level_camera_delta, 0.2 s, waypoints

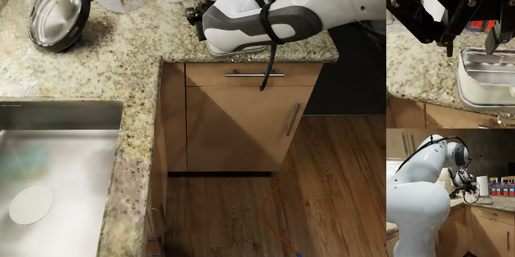R 49 502 792, 0 82 57, 97 -13 19, 49. Camera 624, 0 78 63, 100 0 0

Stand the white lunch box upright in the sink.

R499511504500499500501
